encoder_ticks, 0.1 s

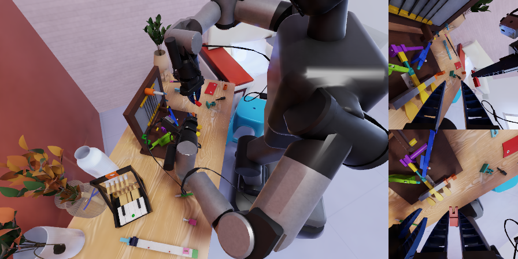R joints -92 -44 75 -92 -99 89 11, 338 -75 236, -14 -4 -99, -53 -84 11, 17. L joints -29 55 -47 -102 126 29 113, 361 5 201, 23 -92 -33, -39 -39 83, 33. Camera 220 458 796, 13 -55 -83, -97 -22 -1
1005,1543,2897,1000,925,3056,2173,17,1720,2679,1510,893,3480,2383,3332,33

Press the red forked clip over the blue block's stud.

1005,1543,2897,1000,925,3056,2173,0,1748,2671,1536,891,3527,2410,3329,34
